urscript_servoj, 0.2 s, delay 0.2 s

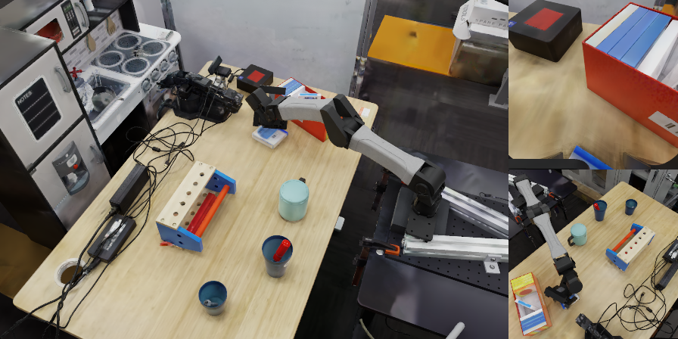R joints -19 176 149 -28 41 44, 563 -291 18, 19 -76 -62, -97 -23 -1, 72. Camera 170 835 1178, 24 -59 -77, -93 -37 -1
servoj([-0.3383, 3.0769, 2.5944, -0.4846, 0.7157, 0.7721])
rq_move(7)

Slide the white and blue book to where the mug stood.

servoj([-0.3380, 3.0744, 2.5903, -0.4798, 0.7109, 0.7693])
rq_move(0)
